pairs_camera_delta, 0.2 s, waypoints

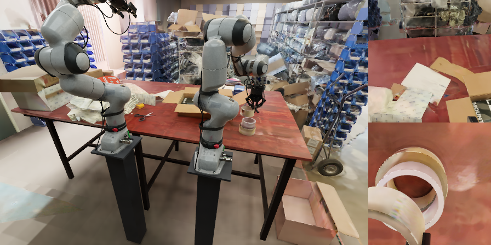R 472 -81 1244, -3 95 31, 97 11 -23, 9. L -340 -660 1150, 26 18 95, 95 16 -29, 89. Camera 703, 0 -88 -48

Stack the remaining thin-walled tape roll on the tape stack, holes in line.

R: position x=+14 y=+4 z=+5 rotation rx=+0.6 ry=-1.8 rz=+0.0 grip=-9 | L: position x=+0 y=+0 z=+0 rotation rx=-0.1 ry=+0.0 rz=-0.1
